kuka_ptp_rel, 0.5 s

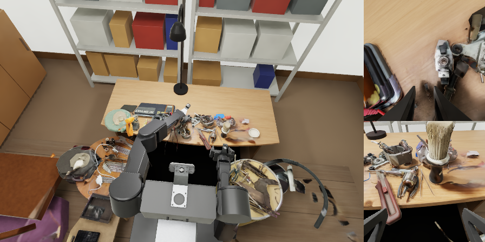R joints 5 4 -2 -105 -6 -1 32, 436 -230 78, 92 0 -39, -1 -100 -3, 99. L joints 65 0 -86 29 62 5 -44, 668 46 40, 48 -6 -87, -49 -84 -22, 25. Camera -190 -6 1283, 56 3 -83, 9 -100 2

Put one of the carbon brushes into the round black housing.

L: PTP_REL {A1 -0.98, A2 1.74, A3 -0.28, A4 -4.53, A5 0.04, A6 -2.11, A7 2.45}
L: GRIP(19.2)
